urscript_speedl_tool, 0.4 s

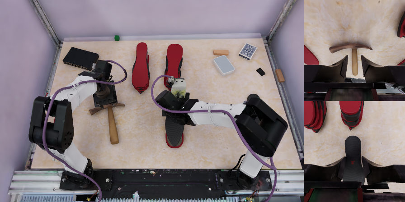R 67 896 462, 1 69 72, 100 1 -2, 58. L -226 897 483, -5 96 28, 98 -1 20, 46. Camera 956, -3 87 49, 100 3 0

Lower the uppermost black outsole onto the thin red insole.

speedl(in_tool([-0.016, 0.002, 0.016, 0.00, 0.00, 0.00]), a=5) # right
rq_move(168) # right
speedl(in_tool([-0.009, 0.001, 0.031, 0.01, 0.00, -0.02]), a=5) # left
rq_move(123) # left
